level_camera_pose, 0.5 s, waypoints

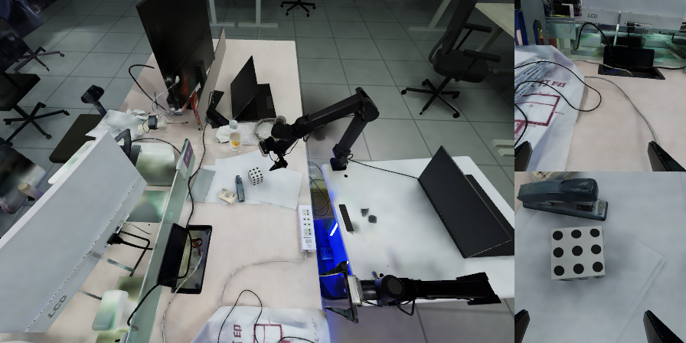R 52 835 623, -56 81 -18, -33 -2 94, 88. L 220 801 82, -99 12 -1, -1 -6 100, 88. Camera 945, 0 83 56, 100 0 0
R513709406444581482467498594088 L555700271401512499499494600088

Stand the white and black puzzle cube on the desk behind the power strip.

R507709401459589480458501591088
